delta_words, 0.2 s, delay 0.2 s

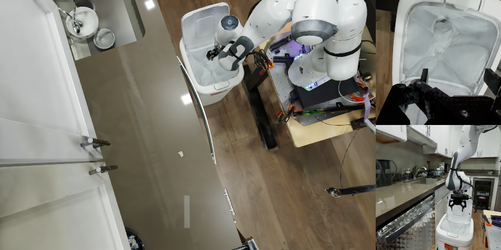R 166 1343 533, 0 100 0, -86 0 -50, 87. Camera 1149, 0 99 12, 100 0 0

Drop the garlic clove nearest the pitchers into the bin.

R right 1 up 1 near 2 tipaway 0 open 1
